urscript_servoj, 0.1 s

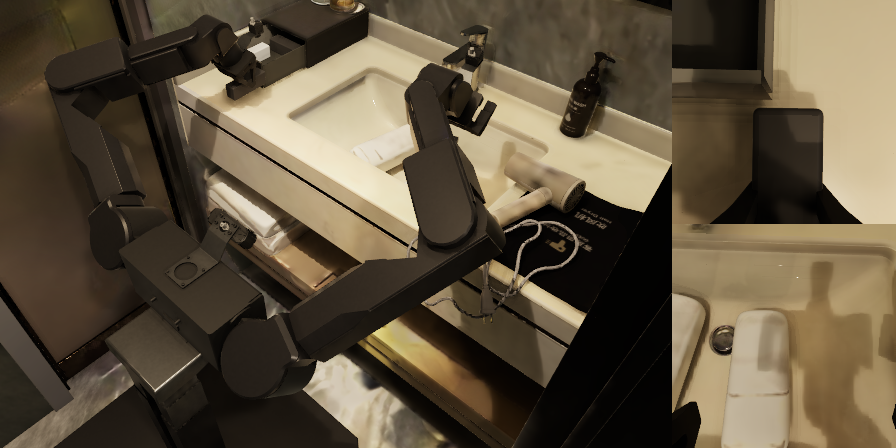R joints -130 26 104 -78 -112 -46 65, 689 -153 126, 66 4 -75, 6 -100 0, 99. L joints 145 -57 -122 97 110 34 -80, 562 359 57, 44 0 -90, 0 -100 0, 23. Torso joints 260. Base. Camera -162 -591 760, 52 47 -71, 67 -74 0
servoj([-2.2725, 0.4587, 1.8236, -1.3581, -1.9524, -0.7960, 1.1411]) # right
rq_move(3) # right
servoj([2.5303, -0.9980, -2.1238, 1.6991, 1.9175, 0.6004, -1.3897]) # left
rq_move(195) # left
set_torso([0.260])
set_base([0.000, 0.000, 0.0000])

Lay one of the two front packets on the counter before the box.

rq_move(1) # right
servoj([2.4986, -1.0139, -2.1172, 1.7216, 1.8856, 0.6173, -1.3802]) # left
rq_move(209) # left
set_base([0.000, 0.000, -0.0006])
